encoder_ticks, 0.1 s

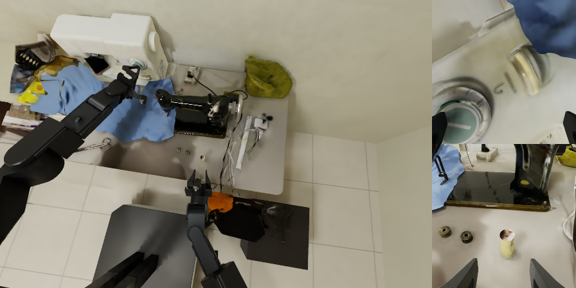R joints 0 52 31 -115 -47 -31 12, 418 -299 92, 93 12 -34, 12 -99 -1, 43. L joints 74 4 -84 15 -29 -16 -5, 784 53 143, 88 -14 -46, -36 45 -82, 99. Camera 328 -378 891, 27 4 -96, 15 -99 0
2044,2639,2401,743,1513,1694,2188,43,2891,2096,1092,2216,1713,1860,1994,99

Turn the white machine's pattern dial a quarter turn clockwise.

2044,2639,2401,743,1513,1694,2188,44,2899,2104,1075,2204,1697,1859,1996,100
